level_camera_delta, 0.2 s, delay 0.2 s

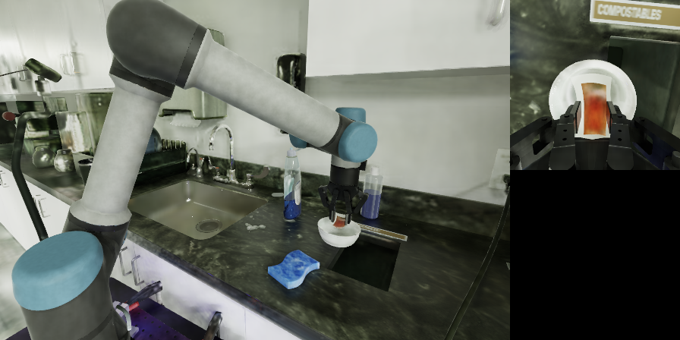R 240 330 647, -1 100 0, 86 1 -51, 30. Camera 410, 0 28 96, 100 1 0

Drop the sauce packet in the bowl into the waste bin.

R501483500500500499470
